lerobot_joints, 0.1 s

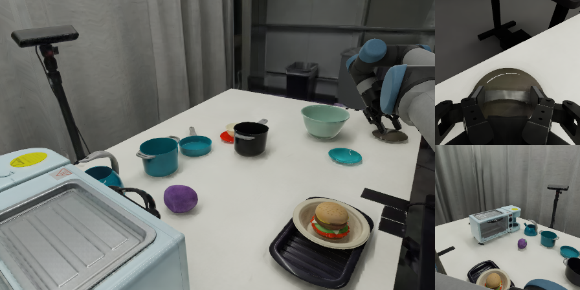R joints -249 -7 7 -46 -112 159, 299 -663 33, -58 47 -67, 63 77 0, 61. Camera 334 492 491, 45 -76 -46, -87 -50 -3
{"j1.pos": -249.1, "j2.pos": -7.5, "j3.pos": 7.0, "j4.pos": -45.8, "j5.pos": -111.6, "j6.pos": 159.1, "grip.pos": 72}

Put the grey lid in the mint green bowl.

{"j1.pos": -244.0, "j2.pos": -6.1, "j3.pos": 4.8, "j4.pos": -38.5, "j5.pos": -126.1, "j6.pos": 149.4, "grip.pos": 59}
